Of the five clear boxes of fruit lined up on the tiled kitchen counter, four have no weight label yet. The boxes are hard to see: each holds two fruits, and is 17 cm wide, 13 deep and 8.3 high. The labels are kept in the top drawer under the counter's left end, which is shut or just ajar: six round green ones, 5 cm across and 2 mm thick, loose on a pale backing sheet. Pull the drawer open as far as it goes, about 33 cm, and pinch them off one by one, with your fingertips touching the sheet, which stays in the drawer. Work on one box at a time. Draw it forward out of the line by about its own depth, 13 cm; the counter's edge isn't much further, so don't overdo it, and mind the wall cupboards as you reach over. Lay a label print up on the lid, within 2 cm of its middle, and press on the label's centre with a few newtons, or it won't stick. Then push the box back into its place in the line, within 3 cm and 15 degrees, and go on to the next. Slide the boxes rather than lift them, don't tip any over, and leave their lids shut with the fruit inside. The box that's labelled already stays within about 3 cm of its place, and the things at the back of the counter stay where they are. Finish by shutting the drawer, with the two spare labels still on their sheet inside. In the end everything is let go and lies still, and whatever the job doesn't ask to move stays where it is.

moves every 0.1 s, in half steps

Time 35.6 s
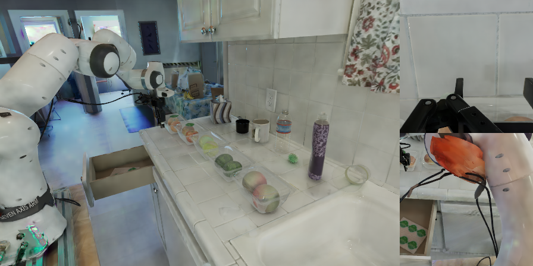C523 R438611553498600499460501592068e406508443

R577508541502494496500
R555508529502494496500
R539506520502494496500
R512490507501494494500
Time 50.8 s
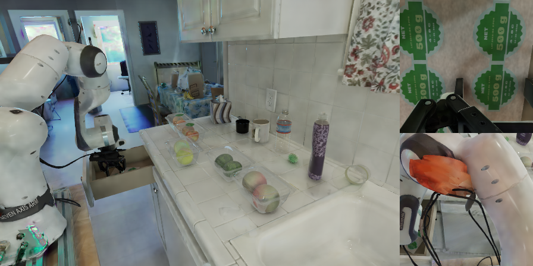C523 R373666511500600500400500499068e391508449

R502504499500500500460
R502504499500500500460
R501506497500500500460
R496504491498500501460
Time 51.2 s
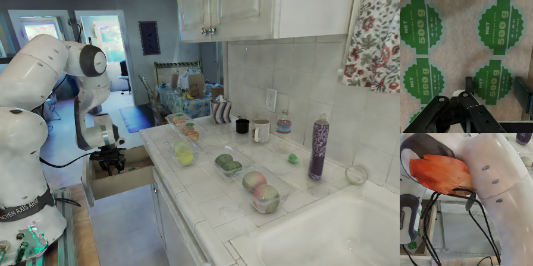C523 R374665512501600501400501499049e391507449

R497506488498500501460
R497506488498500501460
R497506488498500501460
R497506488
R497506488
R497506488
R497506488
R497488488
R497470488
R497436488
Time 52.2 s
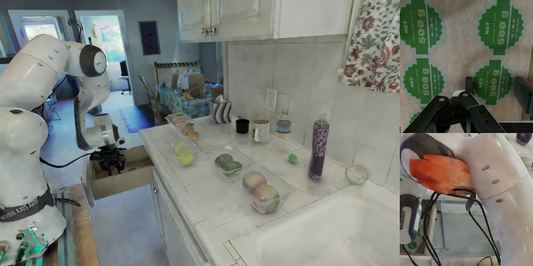C523 R374665512501600501400501499049e391506448

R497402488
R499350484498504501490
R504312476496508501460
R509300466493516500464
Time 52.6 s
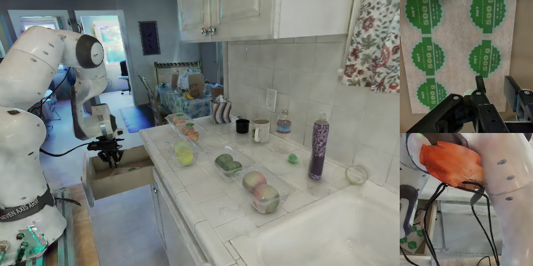C523 R373650516500600503400500503024e392498443

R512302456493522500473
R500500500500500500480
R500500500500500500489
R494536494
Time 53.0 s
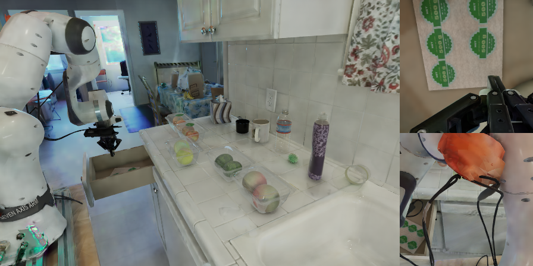C523 R374637517501600504400501508000e391488436

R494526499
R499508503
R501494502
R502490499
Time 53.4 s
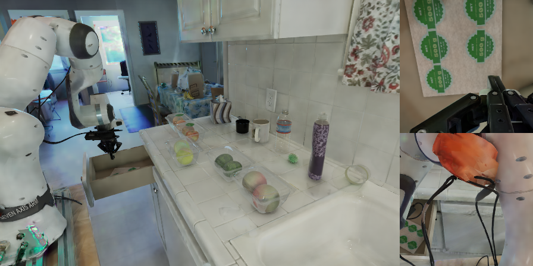C523 R373640517500600503400499508000e392491438

R502490496
R502490496
R502490496
R503514491499498498540
R503538483497498499540
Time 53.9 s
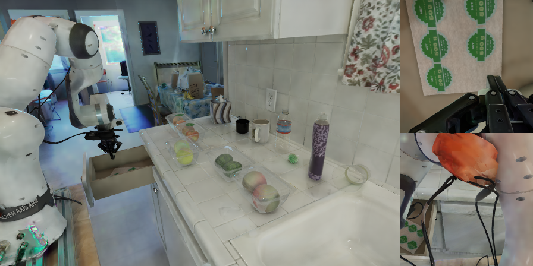C523 R373640517500600503400500507007e392492439

R502582475496496501540
R498618468494498502540
R496620472495498503540
R492606481495500503537
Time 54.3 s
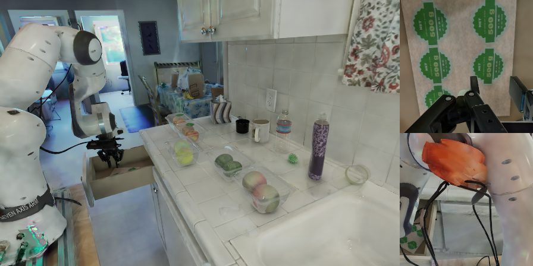C523 R374653512501600500400501505043e392497443

R495570496498502501529
R496538505500502500519
R497518509500502500511
R497508509
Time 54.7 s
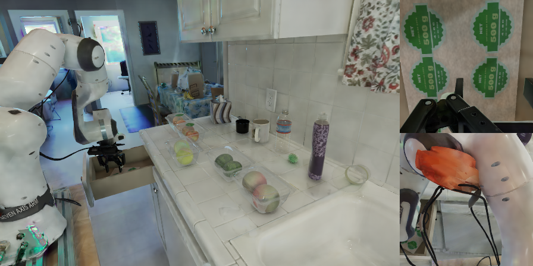C523 R374659511500600499400500504068e392502446

R499508506
R498510501
R497510499
R497510499
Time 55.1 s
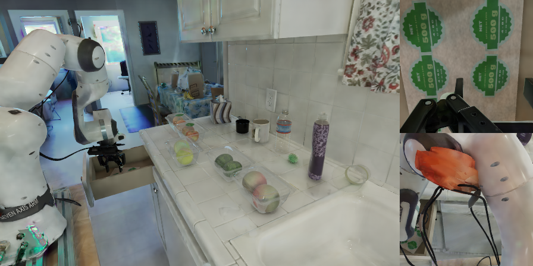C523 R374659512500600500400500505068e392503446

R497506499
hold
hold
hold
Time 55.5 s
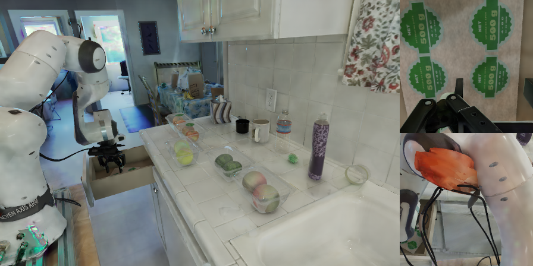C523 R373660512500600499400500505068e392503447

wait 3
R501506497
R501516497
R501528497
R502538499
R503538501
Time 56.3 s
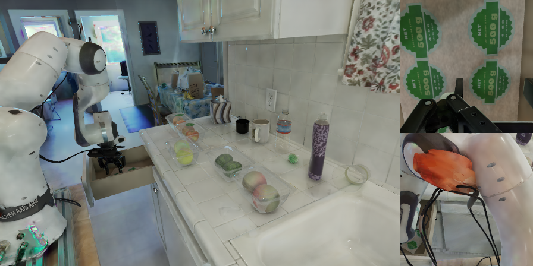C523 R373663511500600498400500505068e392505448

R503536505
R503526508
R503518508
R503510508
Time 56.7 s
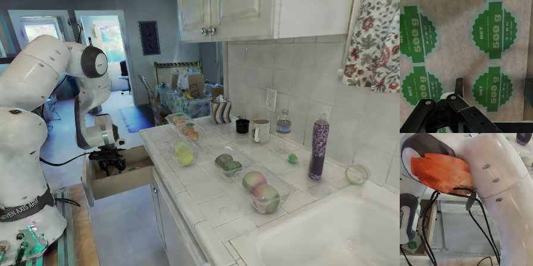C523 R373666511500600497400501505068e392508449

R503506508
R502504506
R502504506
R502506503
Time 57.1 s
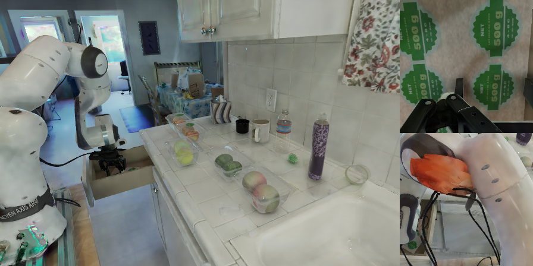C523 R373666512500600499400500505068e391508449

R501504502
hold
hold
R501504497
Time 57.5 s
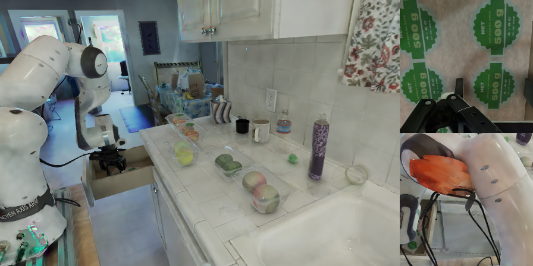C523 R373666512500600499400500505068e391508449

R501504497501500502460
R501504497501500502460
R498504497501500502460
R495508492498500501460
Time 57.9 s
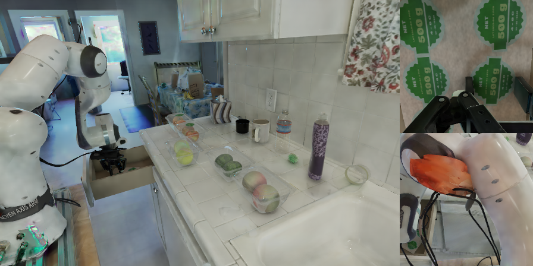C523 R374665513501600501400501506049e391508449

R492512488498500501460
R492510488498500501460
R492510488498500501460
R492510488
R492510488
R492510488
R492510488
R492492488
R492474488
R492440488
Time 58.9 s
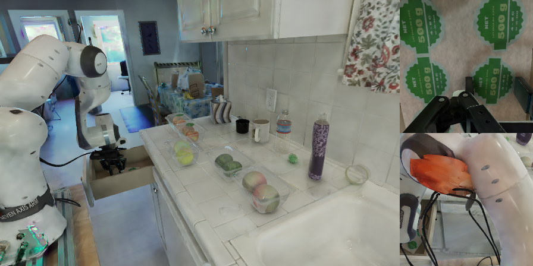C523 R374665513501600501400501505049e391507449

R492406488
R495354489497504502490
R502312484496510501490
R509296477496516501490
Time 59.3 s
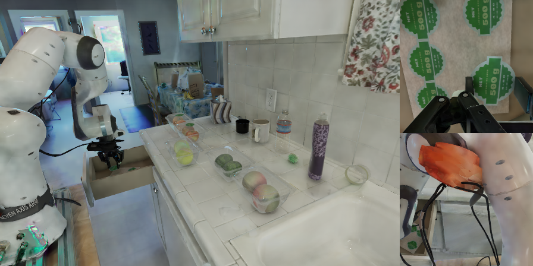C523 R373651516500600502400499509049e392498443

R514298470494520499490
R541312457493524500490
R564326448491526501490
R600344444488532503490
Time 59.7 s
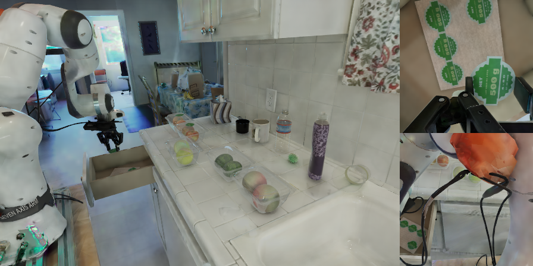C523 R379626516500600502403500523049e392482430

R625358442486534504490
R639372442484534505490
R640382444486532507490
R639390445487534509490
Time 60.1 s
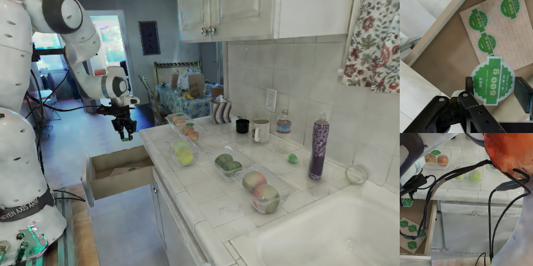C523 R402609511500600496409501542049e393474418

R635392447488534510490
R636400442491538508490
R636406437496542505490
R632424424503550501490
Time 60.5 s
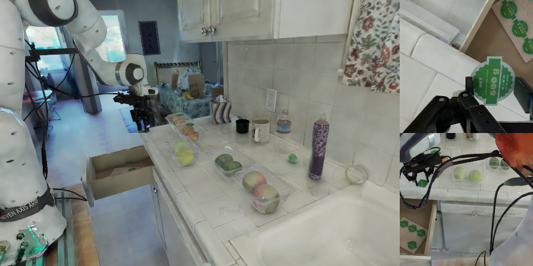C523 R424599505498600494419502558049e395471412

R626438408506556498490
R622454394508558497490
R618466385509556496490
R618476385508546497490
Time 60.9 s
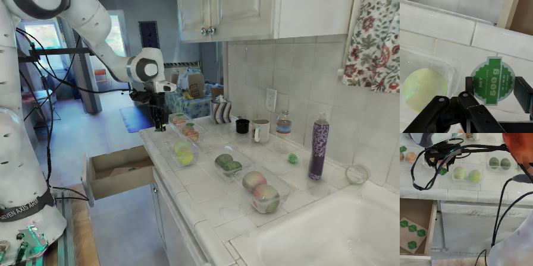C523 R448593493500600497438503578049e395468405

R616482386506538501490
R605488398505530504490
R595492412505526504490
R568508436505516504490
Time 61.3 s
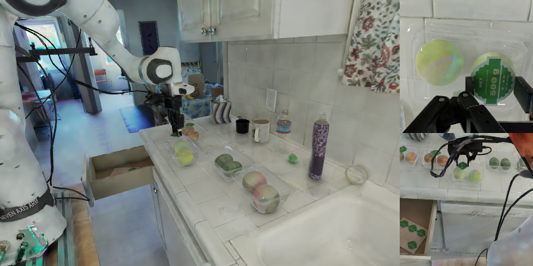C523 R469593475502600497455503589049e398468400

R546524460504508507490
R518538484504502507490
R503546498504498507490
R496530505504498507490
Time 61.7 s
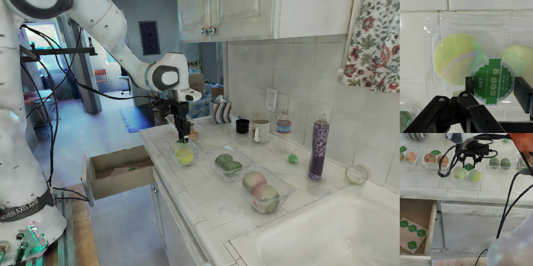C523 R475599470502600498459503591049e402469401

R493514504503496505490
R493498504503496505490
R492498503503496505490
R492498503503496505490
R492498503503496505490
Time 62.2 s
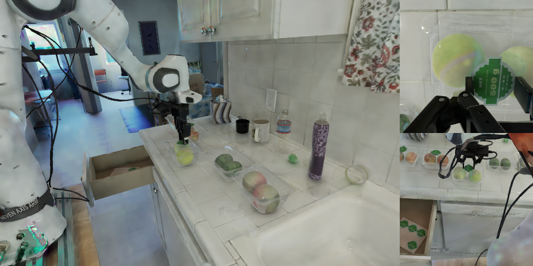C523 R475600470502600498459502591049e403470401

R492498503503498505490
R494498502
R494498502
R494498502
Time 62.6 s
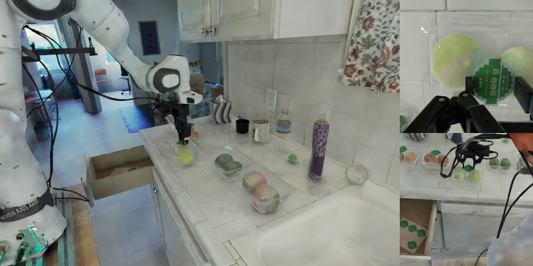C523 R475600470500600499458501591049e403470401

R494498502
R494498502
R496498501
hold
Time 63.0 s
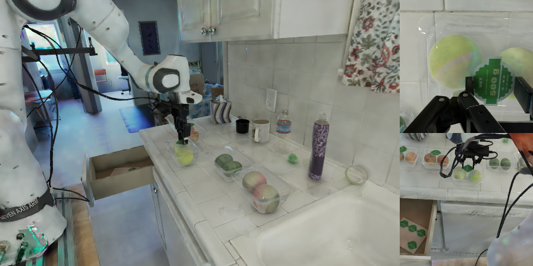C523 R475600470500600500458500591049e403470401

hold
hold
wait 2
R499504498
R501510497
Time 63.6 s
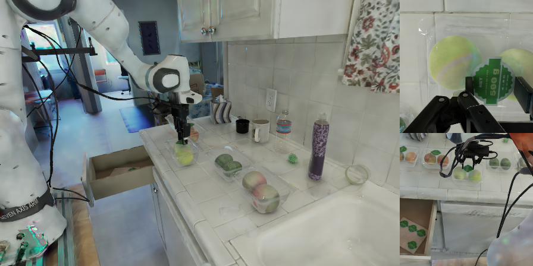C523 R474600470499600500458500591049e403470401

R502508499500500500514
R502506499500500500512
R502490499500500500512
R502472499500500500507
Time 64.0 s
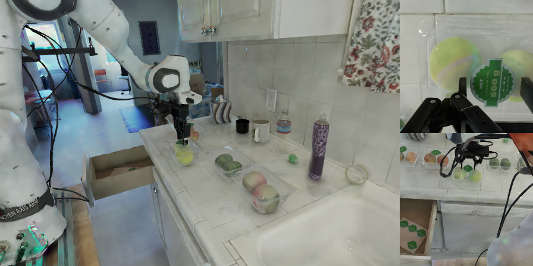C523 R474600470499600499458500591061e403470401

R499462498
R498456497
R498462497501500497460
R499472496501500497460
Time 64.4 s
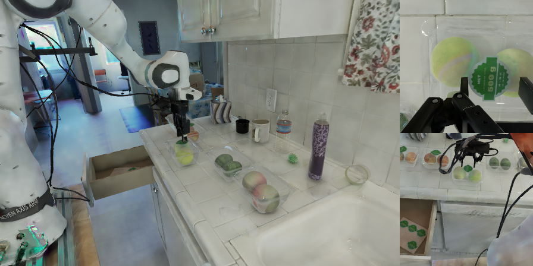C523 R474596470498600499458500591053e402469400

R499484496501498497460
R499492496501500497460
R501502497501500497461
R499510496501500497471
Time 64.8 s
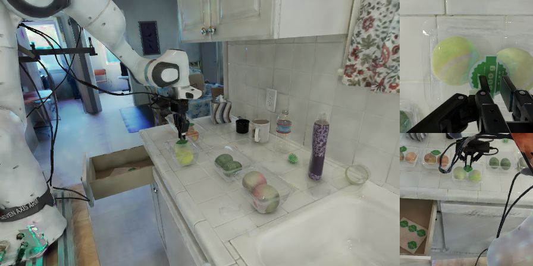C523 R474595470499600499458500591020e401469400

R501520497501500497481
R501530497501500497490
R504536499
R508538502
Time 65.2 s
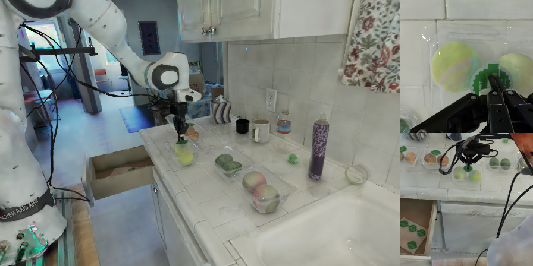C523 R473598469497600498458500591000e402469400

R509530503
R511520502503500493500
R511518502503500493500
R511518502503500493500
R511518502
R511518502
R510518501
R510518501
R508498502
R508476502
R496462498501500494540
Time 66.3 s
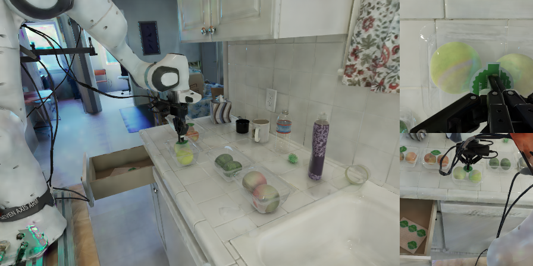C523 R473598470498600499458500591002e402469400

R485450491502500496540
R448458475501500497540
R415470458501502497540
R391486442501502497540
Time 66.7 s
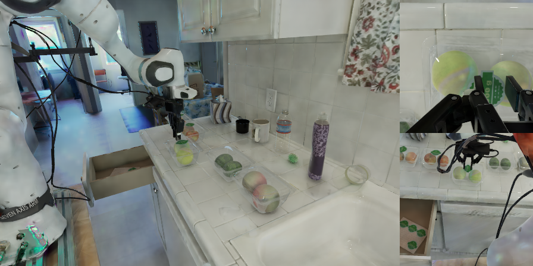C523 R469594468498600499458500591030e397467398

R380494437501504494537
R400516446503504493528
R419536457502504492519
R451564472503504493511
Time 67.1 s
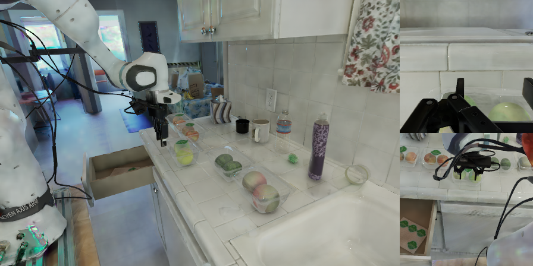C523 R452597460497600498458501591067e387463393

R474584486503504493500
R493584497503504493500
R506580506503504493500
R524558515501502494500
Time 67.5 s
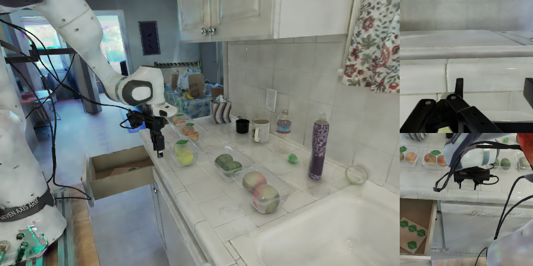C523 R449608458497600499460499592068e391464395

R538538521501502494500
R551518524500500493500
R560506525500500493500
R575504530500500493500
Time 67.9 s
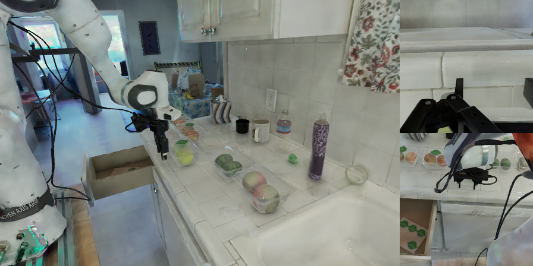C523 R453611461497600500460499592068e396466398

R586504532498500494500
R598506536
R610508540
R618510545
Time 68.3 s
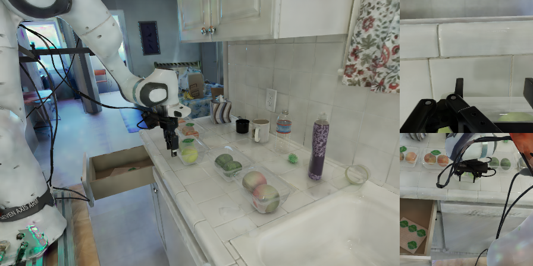C523 R464610466498600501461498592068e402470401

R622512544
R618514542497498495500
R617514540497496495500
R598512534497496495500
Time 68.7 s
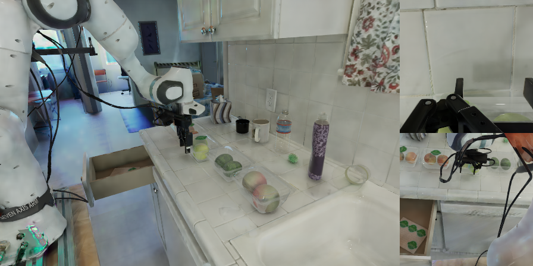C523 R477611472498600501462498592068e410475405

R584512526497496495500
R559510517497496495500
R540510507494496494500
R514494493494496494500
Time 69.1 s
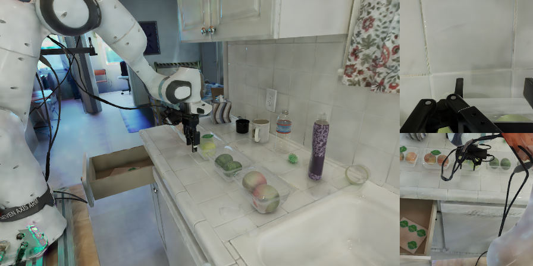C523 R483611475497600502462497592068e414478407

R495478484496496493500
R487448480496496493500
R480422477496496493500
R485394477496496493500
